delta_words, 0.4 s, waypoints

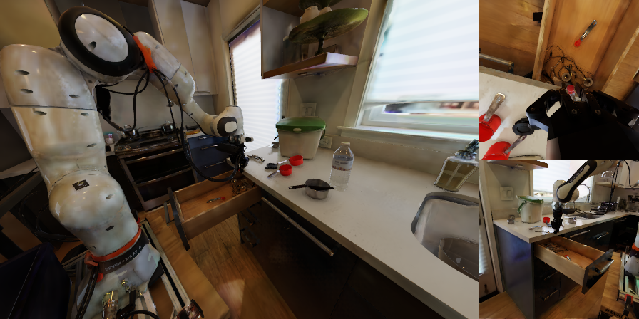R -32 372 681, 0 100 0, -74 0 67, 31. Camera 380, -4 41 91, 100 9 0

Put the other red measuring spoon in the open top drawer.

R up 2 tipaway 0 open 1
